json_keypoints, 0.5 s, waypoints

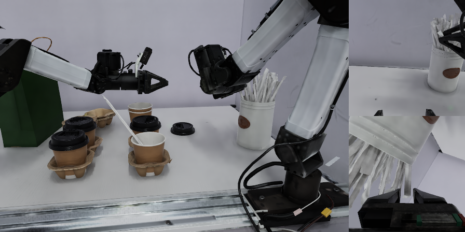R 341 -385 199, 72 -67 -15, 55 69 -47, 20. L 427 -158 194, 7 -100 -5, -100 -8 1, 36. Camera -395 -84 339, 94 -13 -31, -13 -99 0
{"right": {"points": [254.2, -303.9, 216.5, 330.2, -398.6, 208.6, 352.1, -370.9, 189.6]}, "left": {"points": [418.1, -38.8, 199.8, 398.9, -160.4, 194.0, 455.2, -156.1, 193.6]}}

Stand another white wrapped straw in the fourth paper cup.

{"right": {"points": [257.6, -307.3, 215.7, 333.6, -401.9, 208.0, 355.4, -374.5, 189.0]}, "left": {"points": [418.0, -38.7, 199.7, 399.1, -160.4, 194.1, 455.0, -156.1, 193.8]}}
